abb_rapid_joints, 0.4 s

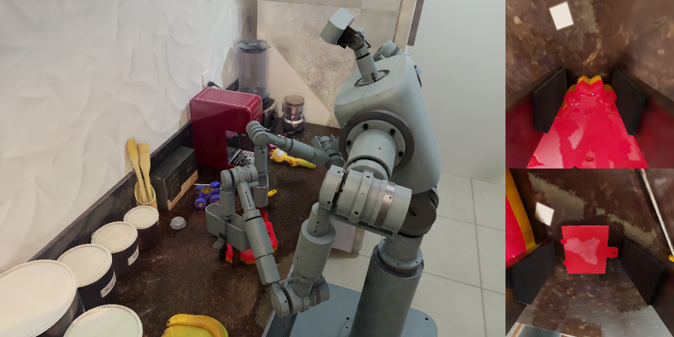R joints 155 -106 -122 -82 9 120 15, 350 -13 17, 0 1 -100, 40 -92 -1, 73. L joints -125 -94 135 -119 -2 127 -119, 361 220 15, 0 1 -100, 96 -29 0, 47. Camera -27 995 948, 31 -77 -56, -93 -37 0
T_ROB_R: MoveAbsJ [154.9,-105.6,-121.9,-82.1,9.0,119.9,15.3], vmax, fine, tool0;
T_ROB_R: g_MoveTo 72.6;
T_ROB_L: MoveAbsJ [-125.2,-94.2,134.6,-118.6,-1.9,126.5,-119.0], vmax, fine, tool0;
T_ROB_L: g_MoveTo 47.0;

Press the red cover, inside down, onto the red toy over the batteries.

T_ROB_R: MoveAbsJ [154.7,-105.6,-122.2,-81.6,8.8,119.3,15.5], vmax, fine, tool0;
T_ROB_R: g_MoveTo 70.9;
T_ROB_L: MoveAbsJ [-125.2,-94.5,134.7,-118.7,-2.1,126.7,-119.0], vmax, fine, tool0;
T_ROB_L: g_MoveTo 3.0;
